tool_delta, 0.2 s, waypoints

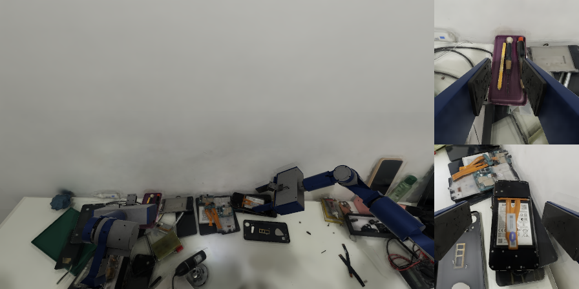R 160 671 455, -68 70 20, 28 0 96, 80. L -267 650 405, -4 76 65, 100 0 6, 34. Base. Camera 748, 0 66 75, 100 0 0

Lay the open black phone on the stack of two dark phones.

R513478466500499500498 L500500500499501500501 B500500500
